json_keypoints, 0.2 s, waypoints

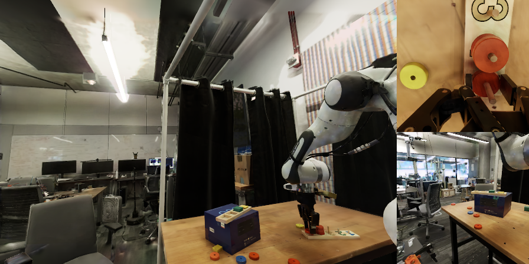R 477 -267 32, 0 0 -100, -87 49 0, 36. Camera -57 508 389, 90 -40 15, -40 -92 -5
{"arm": {"points": [477.0, -267.8, 151.7, 500.9, -281.2, 31.6, 452.5, -253.7, 31.8]}}

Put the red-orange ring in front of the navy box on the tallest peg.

{"arm": {"points": [475.6, -267.6, 149.1, 507.3, -285.8, 29.0, 443.1, -249.3, 29.2]}}
